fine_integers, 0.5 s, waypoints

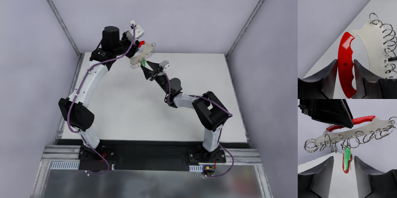R 413 41 282, 63 65 43, 72 -70 0, 39. L 479 93 347, 73 -60 -33, -68 -66 -31, 29. Camera -165 4 955, 48 2 -88, 2 -100 -1
41321,4094,28186,-12916,-5490,-20383,3929,47853,9304,34729,21030,-11768,16767,2898

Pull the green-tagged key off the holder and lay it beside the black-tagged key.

41959,4391,26154,-13462,-5575,-20234,0,47873,9344,34741,21071,-11733,16788,0
